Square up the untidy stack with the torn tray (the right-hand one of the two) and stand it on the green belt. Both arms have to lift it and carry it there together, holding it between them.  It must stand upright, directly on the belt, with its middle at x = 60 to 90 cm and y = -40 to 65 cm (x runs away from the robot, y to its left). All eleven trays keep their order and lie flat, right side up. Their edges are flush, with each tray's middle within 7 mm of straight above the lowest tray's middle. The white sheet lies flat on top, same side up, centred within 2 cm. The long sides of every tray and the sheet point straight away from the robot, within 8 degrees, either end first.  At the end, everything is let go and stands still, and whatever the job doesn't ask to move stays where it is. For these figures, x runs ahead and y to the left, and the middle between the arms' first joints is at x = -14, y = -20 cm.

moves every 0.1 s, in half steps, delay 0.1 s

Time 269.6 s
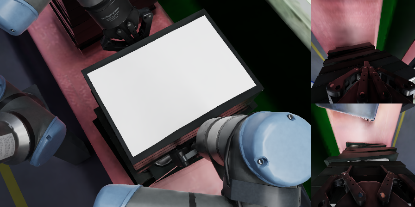C571 R520651280487596523413500450088 L493648329542589482583470548000

R502512494 L496512502
R506510487 L494510510
R510516485 L491516513
R510524485 L491524513
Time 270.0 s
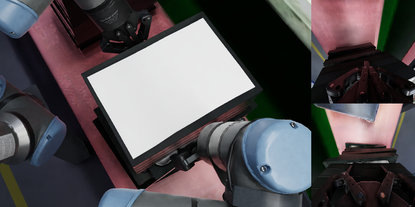C571 R521652278486596523414500449088 L492650330542589482583471548000

R505532492 L496530507
R502534497 L498532503
R497534505 L503532495
R495534508 L506532490
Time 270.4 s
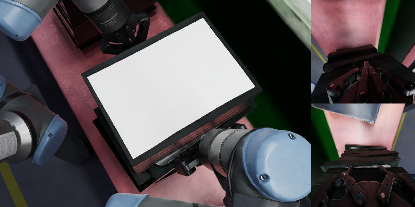C571 R522657277486596523414500449088 L491655331542589482582471548000

R496524507 L505522492
R494504510 L505506489
R491488513 L506492487
R502484511500498500500 L511488483500498500500
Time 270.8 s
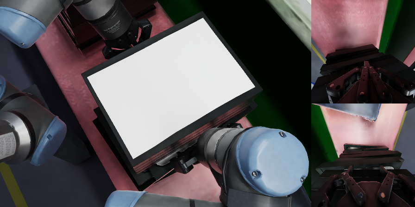C571 R521660279486596523414500450088 L492658329542589482582471548000

R517490504500494500500 L512490489500496500500
R524492503502492501500 L516494486498494499500
R521496504502492501500 L516498486498494499500
R521498504502492501500 L516500486498494499500
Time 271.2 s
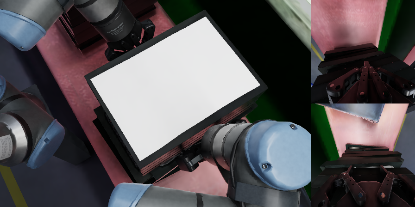C571 R524658279486596522415500447088 L494656327543589483581471551000

R521498504502492501500 L516502486498494499500
R521498504502492501500 L516502486498494499500
R519498503502494501500 L516502486498492499500
R512502503 L509506489
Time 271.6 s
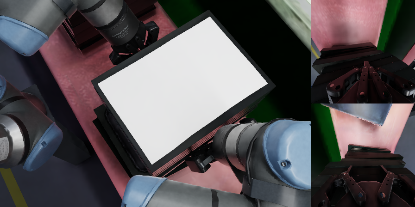C571 R528658279485596522418500443088 L497656326544589485579470554000

R503508502 L503510495
R502510497 L495512504
R506512490 L492510509
R510516485 L490514512
